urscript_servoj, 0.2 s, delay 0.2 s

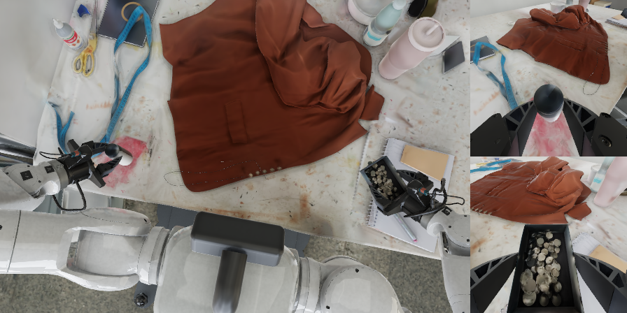R joints 2 30 -35 -108 43 2 41, 261 -393 86, 51 49 -71, 68 -73 -1, 84. L joints 84 33 -8 -121 -63 -36 -13, 192 372 111, 53 -45 -72, -64 -77 1, 44. Camera 98 10 1072, 15 3 -99, 19 -98 0
servoj([0.0318, 0.5310, -0.6108, -1.8889, 0.7540, 0.0269, 0.7243]) # right
rq_move(16) # right
servoj([1.4689, 0.5837, -0.1419, -2.1053, -1.0969, -0.6260, -0.2317]) # left
rq_move(130) # left

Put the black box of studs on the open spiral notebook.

servoj([0.0636, 0.4207, -0.6215, -1.4468, 0.8025, -0.2261, 1.0016]) # right
rq_move(26) # right
servoj([1.4765, 0.5118, -0.1460, -2.0614, -1.0630, -0.6160, -0.1993]) # left
rq_move(141) # left
